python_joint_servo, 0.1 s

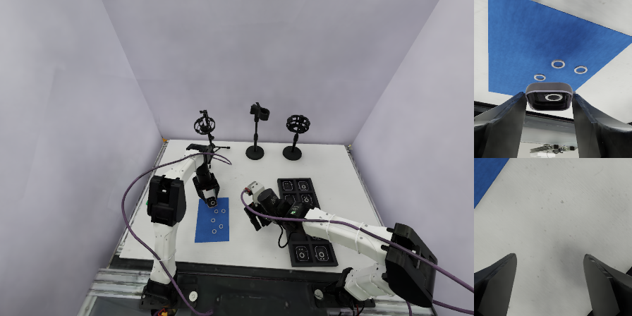R joints 49 86 56 -19 7 8, 256 -23 106, 52 43 -74, 63 -77 0, 63. L joints -14 129 111 -81 5 -36, 357 184 70, -16 -4 -99, 39 -92 -2, 43. Camera -77 43 832, 66 2 -75, 0 -100 -3
right.servo_j([0.864, 1.502, 0.977, -0.332, 0.124, 0.143])
right.gripper.move(0.063)
left.servo_j([-0.239, 2.257, 1.944, -1.414, 0.087, -0.630])
left.gripper.move(0.043)

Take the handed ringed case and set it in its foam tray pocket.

right.servo_j([0.920, 1.604, 1.084, -0.308, 0.176, 0.187])
right.gripper.move(0.064)
left.servo_j([-0.396, 2.180, 1.875, -1.337, 0.159, -1.167])
left.gripper.move(0.000)
